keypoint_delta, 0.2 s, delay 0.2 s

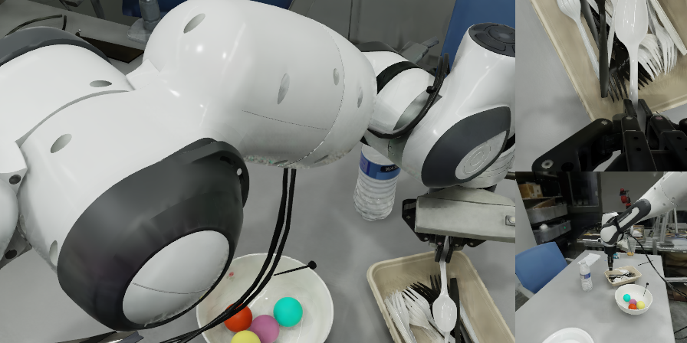R 249 739 583, 2 100 1, -99 1 16, 9. Camera 835, 0 71 71, 100 0 0

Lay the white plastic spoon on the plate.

R493489493487501498504501496
